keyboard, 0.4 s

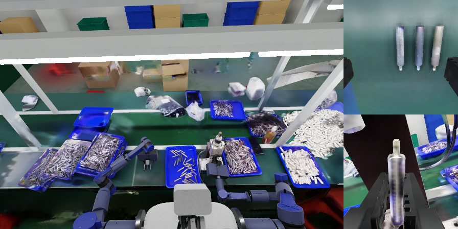R 282 1140 595, 1 0 100, 95 31 -1, 10. L -219 1226 605, 0 100 -7, -100 0 1, 69. Camera 1310, -2 74 67, 100 3 0

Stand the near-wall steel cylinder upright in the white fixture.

R> a2 f1 l6 x10
